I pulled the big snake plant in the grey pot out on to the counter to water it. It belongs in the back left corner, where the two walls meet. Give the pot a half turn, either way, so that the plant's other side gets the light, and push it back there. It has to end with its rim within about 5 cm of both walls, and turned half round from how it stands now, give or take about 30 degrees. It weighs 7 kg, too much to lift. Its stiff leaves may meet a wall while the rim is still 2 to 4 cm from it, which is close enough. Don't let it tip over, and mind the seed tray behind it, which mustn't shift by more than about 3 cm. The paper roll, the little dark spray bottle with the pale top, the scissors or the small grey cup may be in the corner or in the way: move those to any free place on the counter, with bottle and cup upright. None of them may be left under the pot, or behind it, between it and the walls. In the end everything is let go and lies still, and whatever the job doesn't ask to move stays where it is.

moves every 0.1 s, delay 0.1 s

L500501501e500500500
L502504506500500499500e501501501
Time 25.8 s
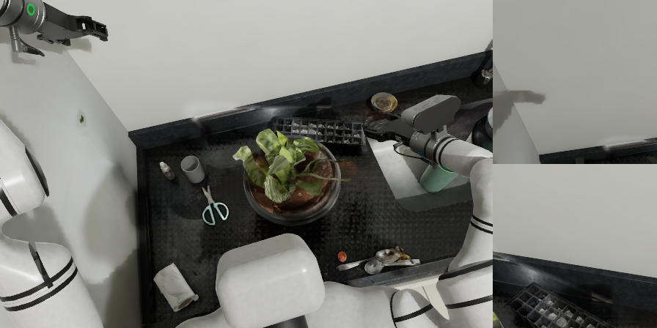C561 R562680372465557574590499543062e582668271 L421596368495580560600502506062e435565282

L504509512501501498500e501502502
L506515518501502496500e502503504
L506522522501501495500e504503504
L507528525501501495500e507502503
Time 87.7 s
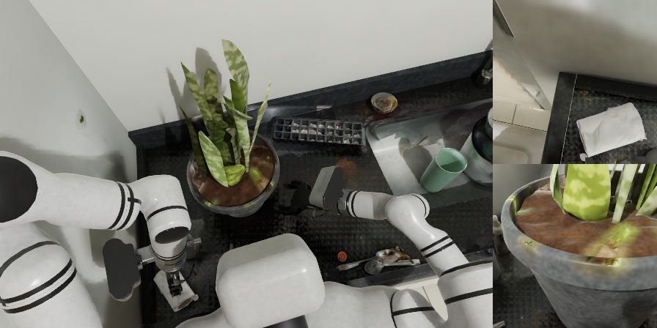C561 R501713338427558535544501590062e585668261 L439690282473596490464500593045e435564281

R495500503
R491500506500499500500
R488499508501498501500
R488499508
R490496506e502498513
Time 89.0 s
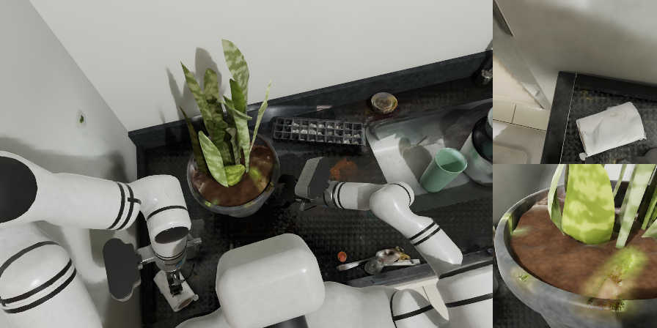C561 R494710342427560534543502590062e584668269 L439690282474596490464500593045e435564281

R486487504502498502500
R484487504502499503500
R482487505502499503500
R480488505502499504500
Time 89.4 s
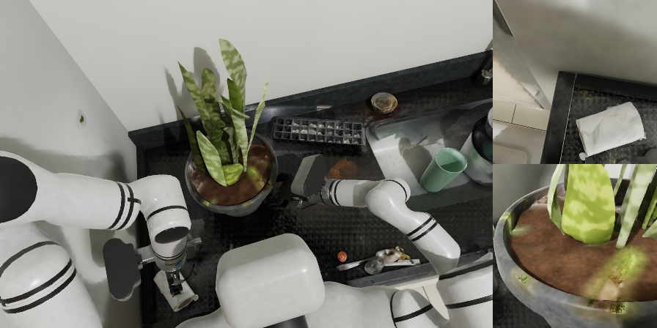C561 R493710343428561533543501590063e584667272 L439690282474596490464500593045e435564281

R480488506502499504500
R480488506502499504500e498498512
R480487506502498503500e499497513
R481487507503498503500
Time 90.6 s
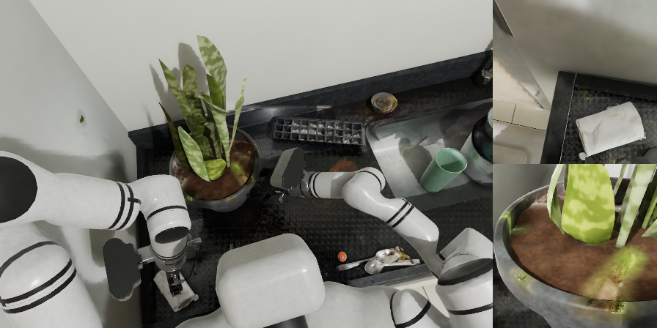C561 R481710348427561531541502591063e579666282 L439690282474596490464500593045e435564281

R481487507503499504500
R480487507503499503500e496496512
R480487507503499503500e497495513
R481486507503499503500
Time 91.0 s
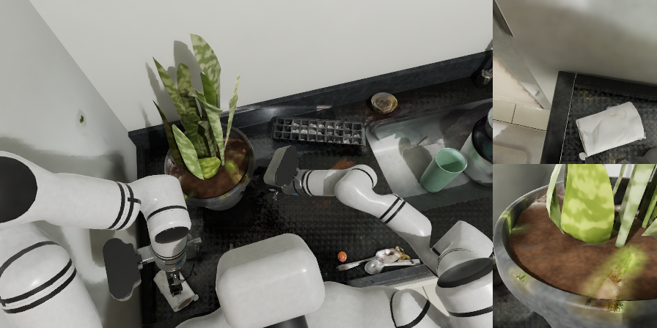C561 R477711349427561531540501591063e577666285 L439690282474596490464500593045e435564281

R482486507502499504500
R481486507502499504500
R481486507503499504500
R480486507503499504500
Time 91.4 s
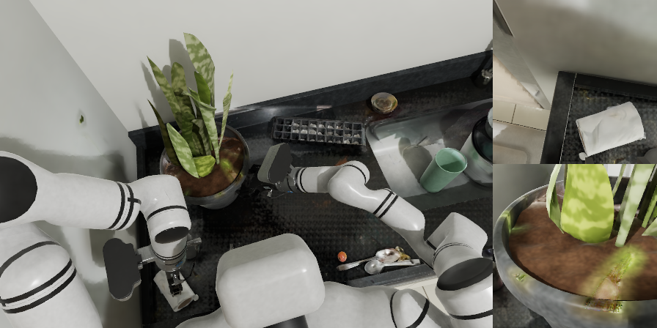C561 R474711351427561531540502592063e575664289 L439690282474596490464500593045e435564281

R480486507503499504500e495494512
R480486507503499504500e496493513
R481486507503499503500
R481486507502499503500
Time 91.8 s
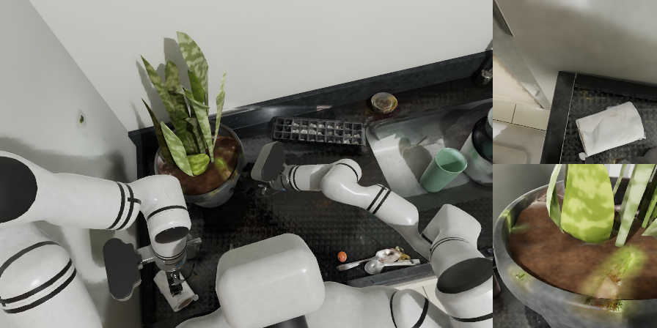C561 R470711352427561531539501592063e573663292 L439690282474596490464500593045e435564281

R480486507502499504500
R480486506502500504500
R481486507503500504500
R480486507502499504500e495493512
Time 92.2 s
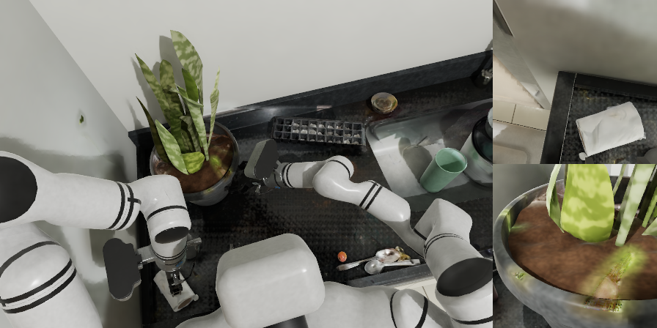C561 R467711354427561531540501592063e570662295 L439690282474596490464500593045e435564281

R480486507502499504500e496491514
R481485507503499504500
R481485507503499504500
R481485507502499504500
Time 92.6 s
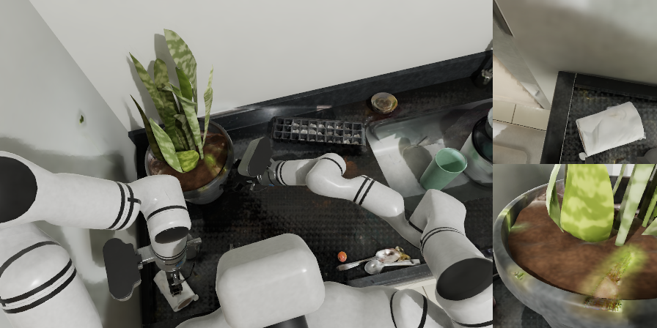C561 R463711356427561530539502592063e568660298 L439690282474596490464500593045e435564281

R480485507503499504500
R480485507503499504500
R480485507503499504500e492492510
R480485507503499504500e493491511
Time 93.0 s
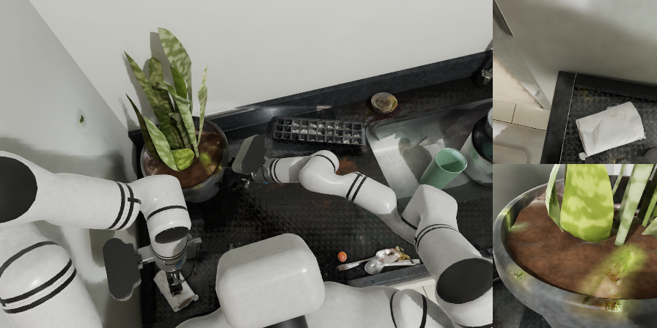C561 R460711357427561530539502592063e564658301 L439690282474596490464500593045e435564281

R480485507502499504500
R480485507502499504500
R480485507503499504500
R480485507503499504500
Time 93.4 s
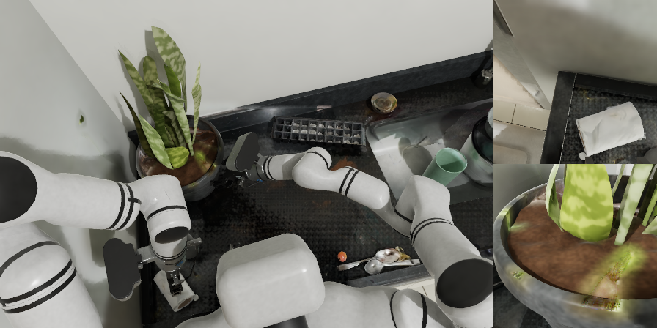C561 R456711359427561529538502592063e561656304 L439690282474596490464500593045e435564281

R480485507503499504500
R480484506503499504500
R481485506503499504500e493491509
R483485505503499504500e495491509
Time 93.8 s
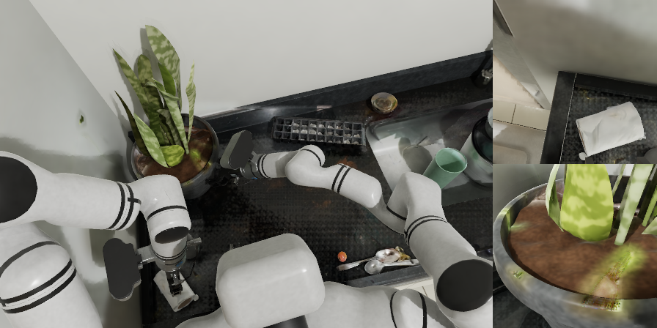C561 R453711360426561529538501593063e558655305 L439690282474596490464500593045e435564281

R484484505502500504500
R484485505502500504500
R484485504502500504500
R486485504502499504500
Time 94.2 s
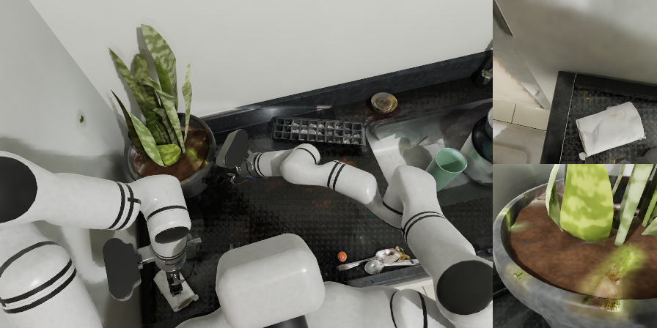C561 R451711361426561529538501593063e557653307 L439690282474596490464500593045e435564281

R487485504502499504500
R487485503502500504500
R488485503503500504500
R488486503503500504500e499495504
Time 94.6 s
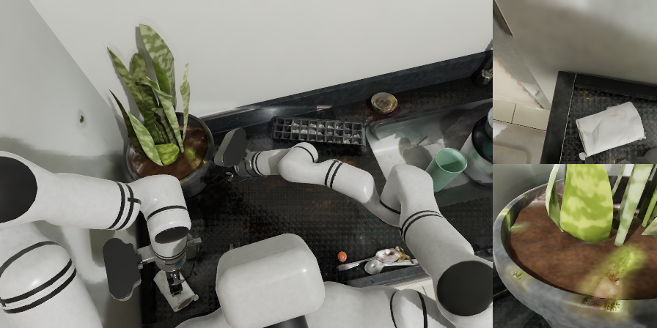C561 R450711362426561529538502593063e555652308 L439690282474596490464500593045e435564281

R489486502502499504500e499495504
R490485502502499504500
R490486502503499503500
R490486502503500503500
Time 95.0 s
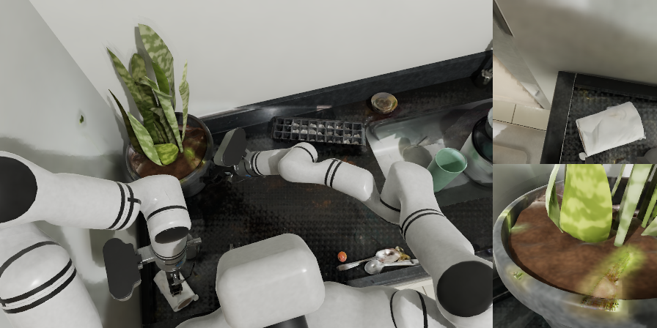C561 R450711362426561529537501593063e555651308 L439690282474596490464500593045e435564281

R490486502502500503500
R490486502502500504500
R490486502502499504500
R490486502502499504500
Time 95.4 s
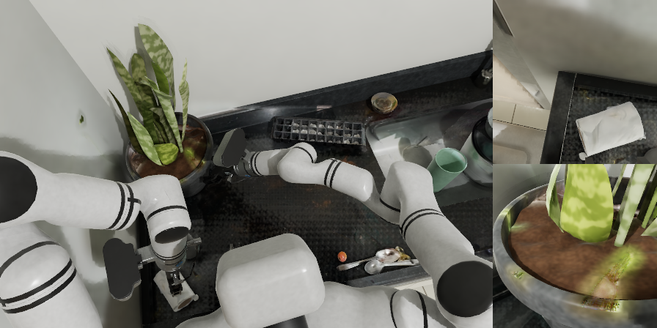C561 R450711362426561529537501593063e555651308 L439690282474596490464500593045e435564281

R490487502502500504500
R490487502502500504500
R490487501502500504500
R504487495502500504500
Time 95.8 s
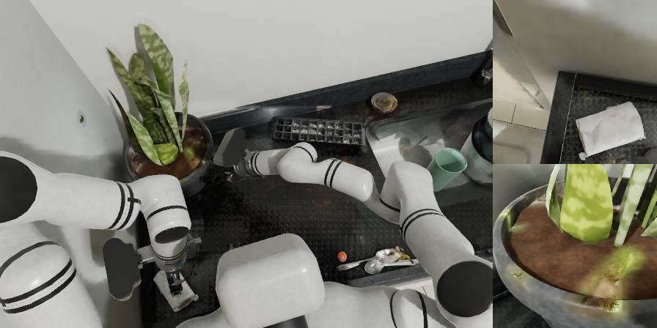C561 R449711362426561529537501593063e557651308 L439690282474596490464500593045e435564281

R518487489502500504500
R519493491
R526502493
R526501490
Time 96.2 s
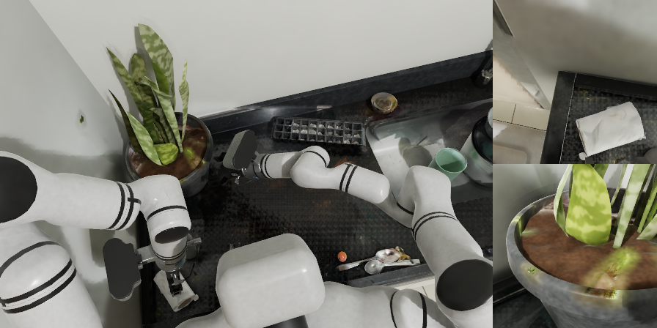C561 R455706358423557530537501593062e565653306 L439690282474596490464500593045e435564281

R527502490
R516502495
R513502496
R512501494
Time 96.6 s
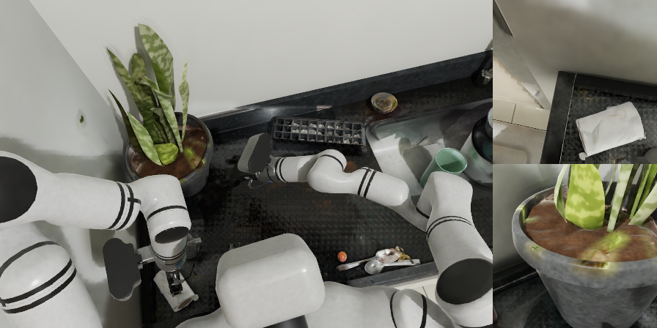C561 R463707356424557530537501593063e573654303 L439690282474596490464500593045e435564281

R513501495
R511501496
R510502496
R508501496
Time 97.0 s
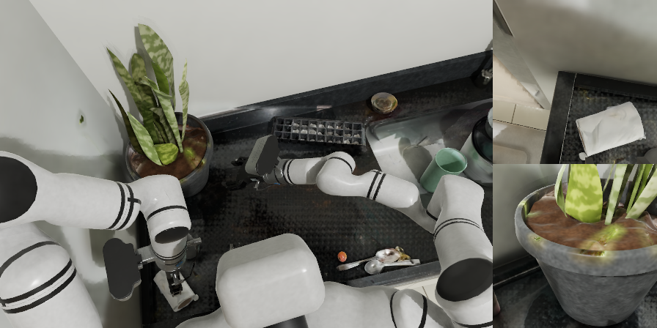C561 R467707354424557530538502593062e576654302 L439690282474596490464500593045e435564281

R507501497
R507501497
R508501497
R505500497
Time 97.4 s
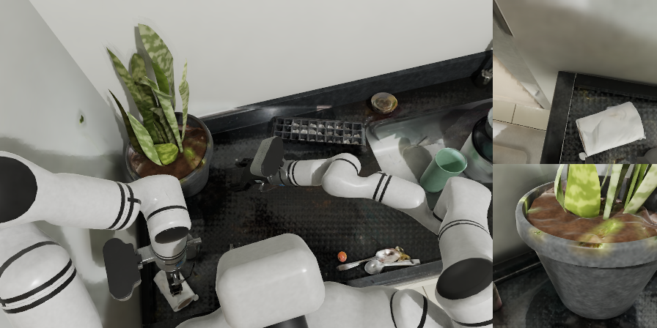C561 R470707354424557530538502593062e579654301 L439690282474596490464500593045e435564281

R502501499
hold
hold
hold
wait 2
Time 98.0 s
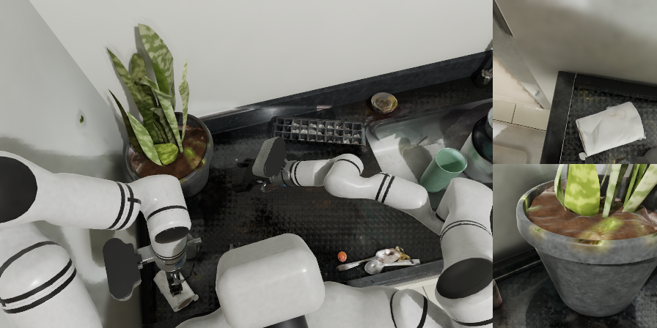C561 R470707353424557530538501593062e579654300 L439690282474596490464500593045e435564281

hold
hold
hold
hold
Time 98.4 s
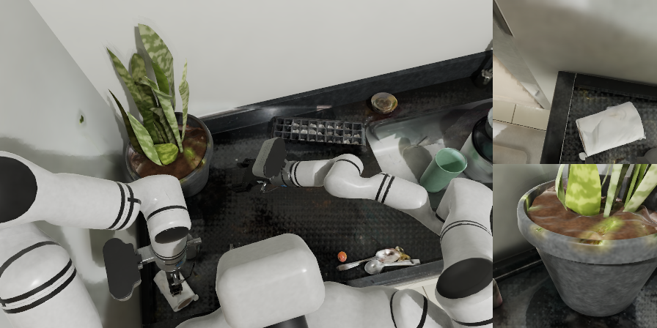C561 R470707353424557530537501593062e579654300 L439690282474596490464500593045e435564281

hold
hold
hold
hold
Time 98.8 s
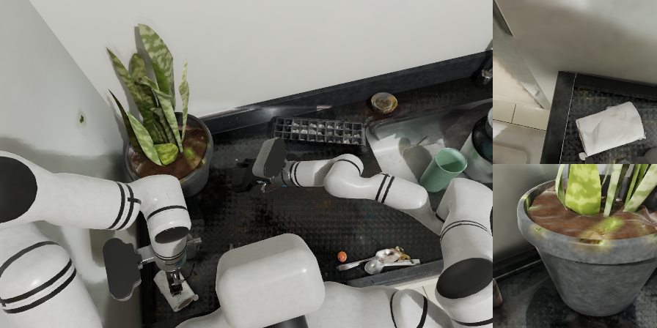C561 R470707353424557530537501593062e579654300 L439690282474596490464500593045e435564281

hold
hold
hold
hold
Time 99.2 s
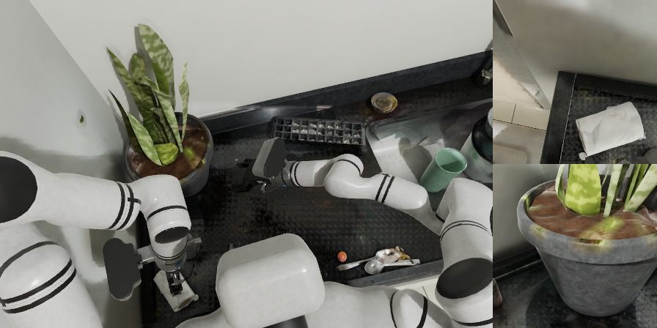C561 R470707353424557530537501593062e579654300 L439690282474596490464500593045e435564281

done
